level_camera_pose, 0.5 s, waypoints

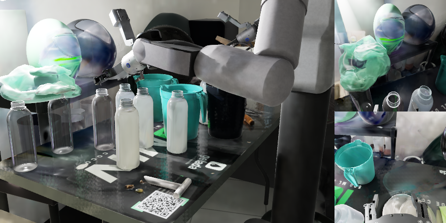R 192 209 1510, -78 58 25, 31 0 95, 70. L -179 208 1048, -55 44 71, 78 -2 62, 70. Camera 451, 0 29 96, 100 0 0
R548552627422558525531500595070 L455552512445544571578498562070

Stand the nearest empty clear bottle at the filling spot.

L455553514444546570578500562070
